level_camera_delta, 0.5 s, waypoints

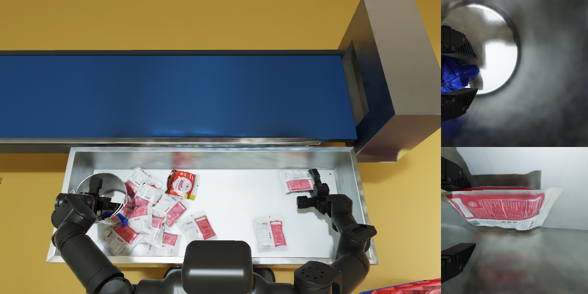R 434 1455 513, -6 68 73, -6 -73 68, 81. L -510 1471 372, 21 97 13, 98 -20 -9, 50. Camera 1510, -1 90 43, 100 1 0

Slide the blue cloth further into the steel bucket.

R500500500500500500499 L502515497499500500499
